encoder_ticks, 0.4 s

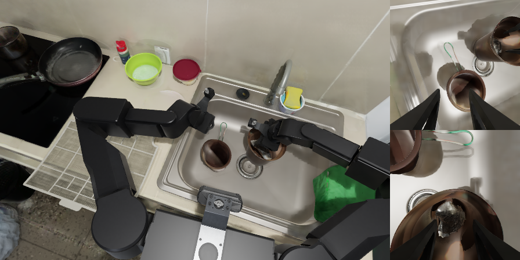R joints -95 45 108 -106 -74 16 50, 543 -126 45, 23 33 -92, 97 -17 18, 47. L joints 81 -38 -75 128 95 64 -62, 512 81 125, 35 -38 -85, -41 -89 22, 39. Torso joints 60. Base. Camera 98 28 860, 45 11 -88, 24 -97 0
970,2555,3273,842,1210,2225,2618,47,2964,1615,1196,3502,3128,2782,1346,39,60,0,0,2048

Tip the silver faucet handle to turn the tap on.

914,2599,3241,748,1226,2082,2701,0,2964,1615,1196,3502,3128,2782,1346,40,60,0,0,2048
